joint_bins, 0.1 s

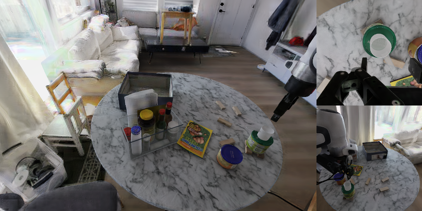R joints -24 -10 -3 -141 1 132 -29, 409 -207 222, 0 1 -100, 0 100 1, 68. Camera 370 452 604, 59 -51 -63, -62 -78 6

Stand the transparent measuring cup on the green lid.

128 128 128 128 128 128 128 198
